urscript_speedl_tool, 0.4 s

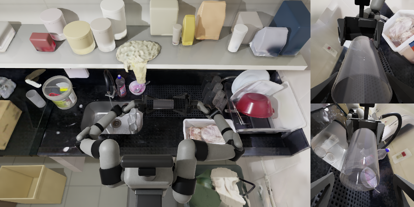R 119 1001 610, -98 12 12, -1 -76 65, 82. L 5 1009 613, 100 2 0, -2 71 -71, 61. Camera 1235, 0 85 52, 100 0 0

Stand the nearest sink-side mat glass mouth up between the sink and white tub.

speedl(in_tool([-0.058, 0.009, -0.123, 0.45, -0.51, -0.17]), a=5) # right
rq_move(20) # right
speedl(in_tool([0.016, 0.074, -0.018, -0.51, -0.51, -0.01]), a=5) # left
rq_move(196) # left
